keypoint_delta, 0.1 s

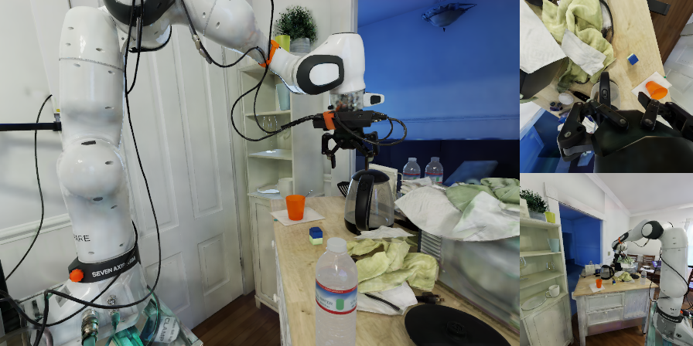R 251 150 710, 12 98 16, -83 1 56, 88. Camera 385, -1 21 98, 100 5 0

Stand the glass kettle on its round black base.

R518496497499501503497499501
